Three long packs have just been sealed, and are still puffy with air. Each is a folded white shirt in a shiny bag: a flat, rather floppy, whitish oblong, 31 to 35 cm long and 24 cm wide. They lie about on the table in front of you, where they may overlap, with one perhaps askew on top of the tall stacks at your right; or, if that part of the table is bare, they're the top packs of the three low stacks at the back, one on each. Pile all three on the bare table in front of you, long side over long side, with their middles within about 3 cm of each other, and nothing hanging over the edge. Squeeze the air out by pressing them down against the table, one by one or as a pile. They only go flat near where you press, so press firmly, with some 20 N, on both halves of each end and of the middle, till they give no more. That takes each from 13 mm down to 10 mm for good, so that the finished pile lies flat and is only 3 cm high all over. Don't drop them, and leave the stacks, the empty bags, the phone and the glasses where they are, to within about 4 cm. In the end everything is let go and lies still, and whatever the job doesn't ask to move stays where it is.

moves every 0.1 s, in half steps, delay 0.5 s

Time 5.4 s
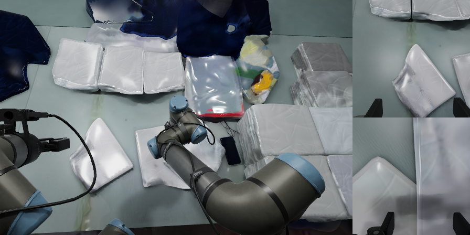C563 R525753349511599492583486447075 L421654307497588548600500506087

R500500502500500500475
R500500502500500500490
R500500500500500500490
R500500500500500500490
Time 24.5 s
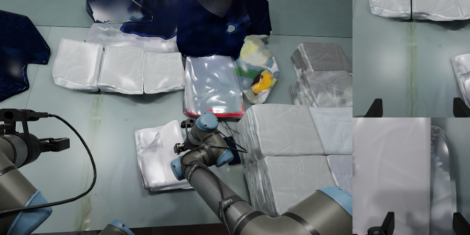C563 R533748332486599497596514522075 L421654307497588548600500506087

R500500500500500500460
R500502500500500500460
R500500500500500500466
R500500500500500500475
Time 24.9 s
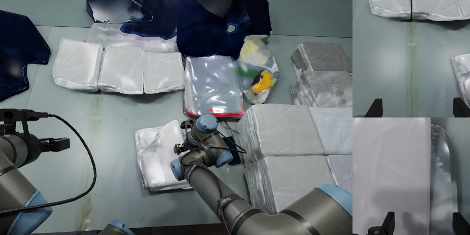C563 R533749332486599497596514522067 L421654307497588548600500506087

R500500500500500500490
R500500500500500500491
R500500500500500500491
hold
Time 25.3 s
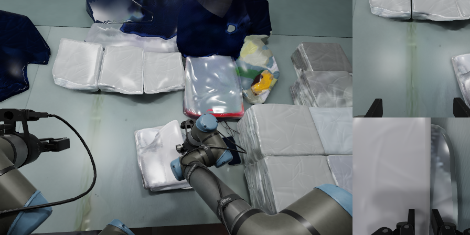C563 R533750332486599497596514522017 L421654307497588548600500506087

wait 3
R500488500
R500476500
R500464500
R500476502
R500488502
hold
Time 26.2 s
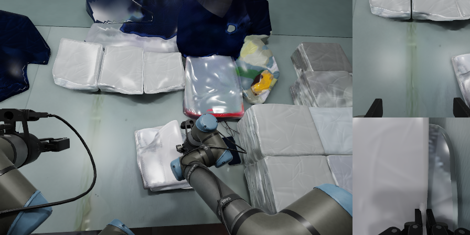C563 R533750332486599497597514522009 L421654307497588548600500506087

hold
R509500506500494500491
R520502510500488500491
R527504513500484500491
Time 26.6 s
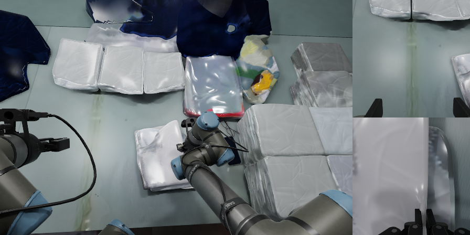C563 R533745332486599497597514522009 L421654307497588548600500506087

R525504512500484500491
R516502507500490500491
R511506504500492500491
R509512502
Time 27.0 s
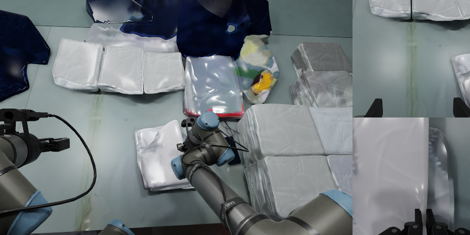C563 R534745332486599497596514524009 L421654307497588548600500506087

R507512503
R504512501
R502514500
R502512500
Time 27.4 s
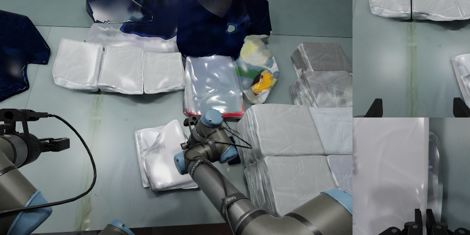C563 R538746334487599496594514532009 L421654307497588548600500506087

R502508500500498500531
R502502500500498500531
R502502500500498500531
R502502498498500498521
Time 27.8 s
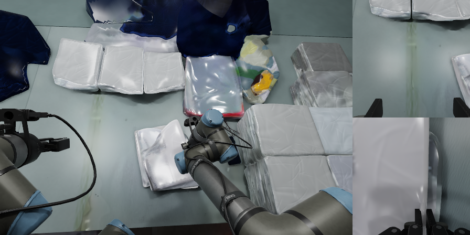C563 R539747335487599496593514533009 L421654307497588548600500506087

R502502498498500498508
R500500500
hold
hold
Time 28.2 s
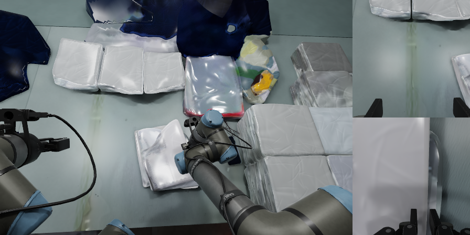C563 R539748335487599496593514534025 L421654307497588548600500506087

hold
hold
hold
hold
